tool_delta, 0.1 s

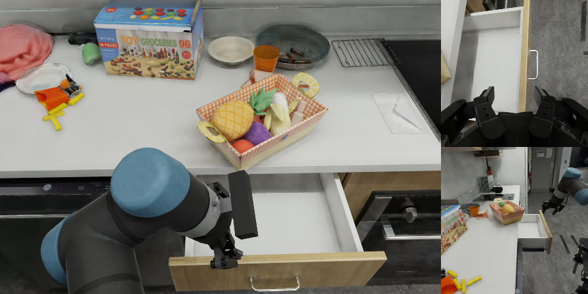R 23 551 288, 37 90 24, 10 22 -97, 62. Camera 822, 0 74 67, 100 0 0

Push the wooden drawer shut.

R471534497500500509500
